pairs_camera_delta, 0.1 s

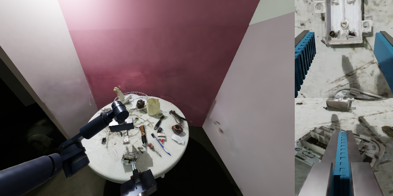R -88 409 506, -38 -17 91, 92 -19 35, 0. L -182 295 662, -1 82 58, 98 -10 16, 42. Base. Camera 666, 0 -88 -48

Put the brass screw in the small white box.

L: position x=+0 y=-6 z=-6 rotation rx=+1.8 ry=-0.6 rz=+0.1 grip=+9 | base forward=+0 left=+0 turn_left=+0.0
